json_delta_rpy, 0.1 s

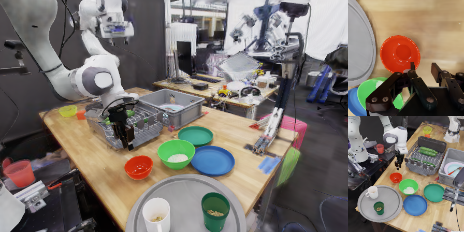R 400 63 110, 3 -21 -98, -17 96 -21, 37. Camera 238 -521 502, 50 75 -43, 81 -58 -5

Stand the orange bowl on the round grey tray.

{"arm": {"grip": 0.43}}
